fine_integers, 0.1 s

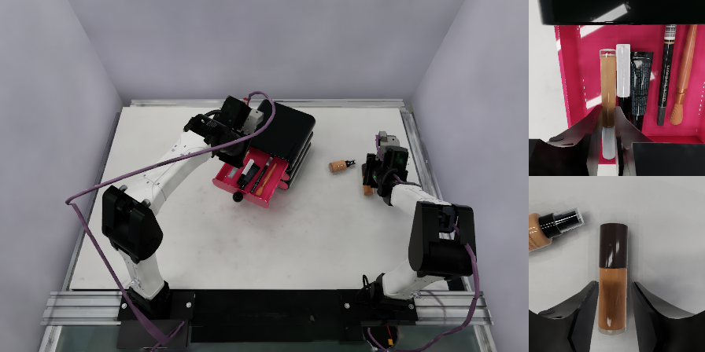R 398 -342 62, 76 -6 -65, -7 -100 1, 30. L 362 84 195, 43 -22 -88, -45 -89 0, 13. Camera -147 7 965, 51 0 -86, 0 -100 0
39784,-34193,6200,28198,-909,13017,2966,36185,8424,19492,28518,-6810,7333,1256

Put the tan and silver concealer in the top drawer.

39784,-34193,6200,28198,-909,13017,2890,36478,9401,18920,28393,-6881,7378,0
